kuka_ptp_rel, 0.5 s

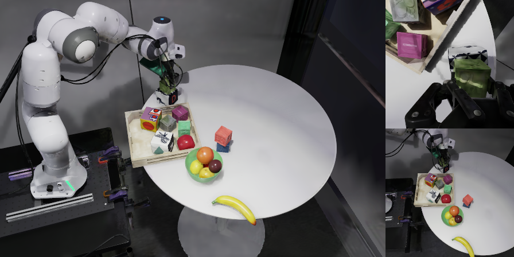R joints 17 15 16 -121 -6 137 6, 492 308 115, 0 0 -100, -52 85 0, 49. Camera 282 -898 1222, 17 63 -76, 96 -27 0

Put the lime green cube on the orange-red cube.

PTP_REL {A1 -1.43, A2 -3.20, A3 -0.02, A4 0.73, A5 1.55, A6 -3.77, A7 -2.53}
GRIP(8.1)
